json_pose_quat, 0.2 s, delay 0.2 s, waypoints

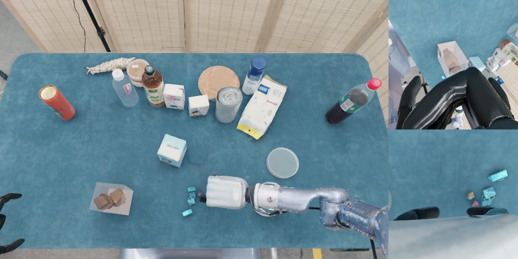R 333 -71 70, -6 8 -99, -4 100 8, 38, tips -11 95 116, -24 128 139, -27 79 86, -39 82 70, -56 79 65. L 243 406 205, 37 -54 -76, 91 5 41, 96, tips 14 75 133, 26 159 137, 30 80 88, 41 83 68, 58 79 64. Camera 235 -11 846, 36 2 -93, 4 -100 0
{"right": {"position": [0.333, -0.071, 0.070], "rotation": [0.031, 0.023, -0.998, -0.040], "gripper": 0.038, "thumb": [-0.011, 0.095, 0.116], "index": [-0.024, 0.128, 0.139], "middle": [-0.027, 0.079, 0.086], "ring": [-0.039, 0.082, 0.070], "little": [-0.056, 0.079, 0.065]}, "left": {"position": [0.243, 0.406, 0.205], "rotation": [0.345, 0.689, 0.636, -0.049], "gripper": 0.096, "thumb": [0.014, 0.075, 0.133], "index": [0.026, 0.159, 0.137], "middle": [0.030, 0.080, 0.088], "ring": [0.041, 0.083, 0.068], "little": [0.058, 0.079, 0.064]}}

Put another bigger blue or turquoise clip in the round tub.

{"right": {"position": [0.329, -0.041, 0.059], "rotation": [0.034, 0.100, -0.994, -0.020], "gripper": 0.047, "thumb": [-0.011, 0.096, 0.115]}, "left": {"position": [0.244, 0.405, 0.205], "rotation": [0.342, 0.690, 0.636, -0.051], "gripper": 0.101, "index": [0.026, 0.158, 0.138]}}
